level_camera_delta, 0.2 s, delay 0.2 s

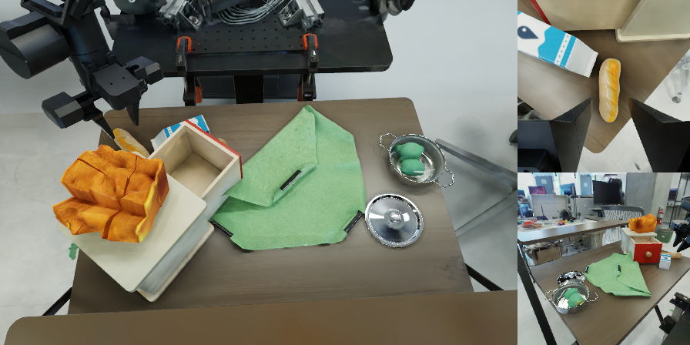R -240 506 349, 9 94 -33, -68 -18 -71, 44. Camera 563, 0 89 45, 100 0 0

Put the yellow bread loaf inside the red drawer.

R502515494500500500501
